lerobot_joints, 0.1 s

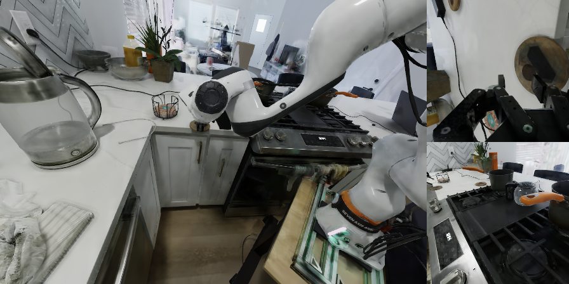R joints 24 15 1 -116 -75 129 30, 655 147 65, 61 -54 -59, -44 39 -81, 39. Camera 260 558 382, 45 -64 -62, -73 -66 15
{"j1.pos": 24.3, "j2.pos": 15.4, "j3.pos": 1.1, "j4.pos": -115.8, "j5.pos": -74.6, "j6.pos": 129.0, "j7.pos": 29.5, "grip.pos": 45}

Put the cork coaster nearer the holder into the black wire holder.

{"j1.pos": 30.6, "j2.pos": 15.4, "j3.pos": 1.7, "j4.pos": -120.8, "j5.pos": -83.4, "j6.pos": 117.7, "j7.pos": 42.9, "grip.pos": 45}
